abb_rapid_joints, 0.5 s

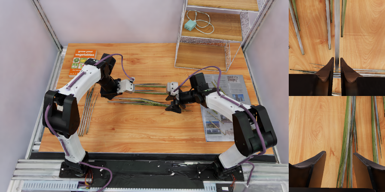R joints 19 90 50 -15 -53 -53, 293 -80 92, 7 87 -49, 100 -3 9, 46. L joints -17 104 83 -65 14 74, 330 196 94, 1 -26 -96, -100 2 -2, 6. Camera -168 8 960, 50 2 -86, 2 -100 -2
T_ROB_R: MoveAbsJ [19.4,90.5,50.4,-15.0,-52.9,-53.4], vmax, fine, tool0;
T_ROB_R: g_MoveTo 45.7;
T_ROB_L: MoveAbsJ [-16.6,103.6,83.1,-64.8,14.1,73.9], vmax, fine, tool0;
T_ROB_L: g_MoveTo 6.2;

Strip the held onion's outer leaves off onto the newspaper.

T_ROB_R: g_MoveTo 45.9;
T_ROB_L: MoveAbsJ [-17.0,100.6,91.4,-78.2,14.0,72.3], vmax, fine, tool0;
T_ROB_L: g_MoveTo 3.6;
